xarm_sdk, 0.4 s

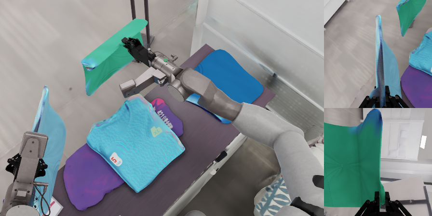R 682 -316 380, 99 1 -14, 14 1 99, 10. L 561 114 424, 71 -38 -58, -67 -61 -42, 10. Camera 142 58 1195, 32 -32 -89, -71 -71 0
right.set_servo_cartesian([682.1, -315.5, 379.8, 98.2, 0.2, 90.7])
right.set_gripper_position(115)
left.set_servo_cartesian([561.5, 114.0, 423.7, -144.6, -44.1, -73.8])
left.set_gripper_position(116)

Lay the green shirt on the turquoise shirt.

right.set_servo_cartesian([708.5, -251.0, 380.8, 98.0, 0.0, 91.1])
right.set_gripper_position(0)
left.set_servo_cartesian([561.4, 113.9, 423.7, -144.5, -44.1, -73.9])
left.set_gripper_position(0)
